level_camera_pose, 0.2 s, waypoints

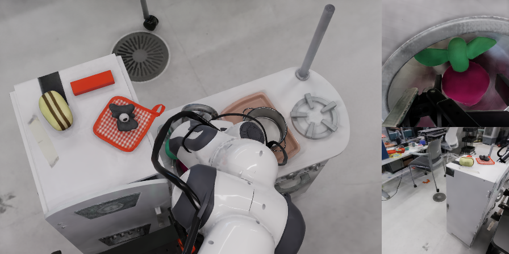R 13 1458 461, -36 93 4, -63 -21 -75, 69. Camera 1054, 0 93 38, 100 0 0
R503865365464593504437479425069

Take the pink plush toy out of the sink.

R504866367466594505437481425069
